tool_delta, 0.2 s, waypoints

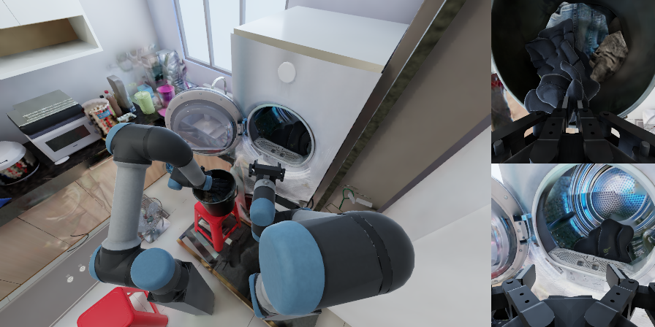R 110 613 535, 16 26 95, 99 0 -16, 85. L -269 1029 756, 23 94 25, -64 34 -69, 8. Camera 752, 2 76 65, 100 -3 0

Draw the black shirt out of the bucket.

R500500500500500500500 L507491479500500500492
